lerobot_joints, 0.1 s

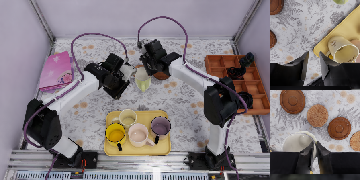R joints 35 111 90 -29 5 2, 409 -24 141, 58 32 -75, 52 -85 4, 9. L joints -33 88 72 -51 6 11, 270 122 142, 29 -28 -92, -71 -71 0, 29. Camera -187 14 954, 51 3 -86, 2 -100 -2
{"right_j1.pos": 35.1, "right_j2.pos": 110.6, "right_j3.pos": 90.5, "right_j4.pos": -29.1, "right_j5.pos": 4.5, "right_j6.pos": 1.8, "right_grip.pos": 10, "left_j1.pos": -32.9, "left_j2.pos": 87.8, "left_j3.pos": 71.6, "left_j4.pos": -50.9, "left_j5.pos": 6.1, "left_j6.pos": 10.5, "left_grip.pos": 34}

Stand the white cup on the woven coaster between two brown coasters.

{"right_j1.pos": 32.2, "right_j2.pos": 118.9, "right_j3.pos": 103.5, "right_j4.pos": -31.7, "right_j5.pos": 5.9, "right_j6.pos": 5.9, "right_grip.pos": 0, "left_j1.pos": -39.4, "left_j2.pos": 82.5, "left_j3.pos": 68.7, "left_j4.pos": -52.0, "left_j5.pos": 6.6, "left_j6.pos": 8.7, "left_grip.pos": 34}
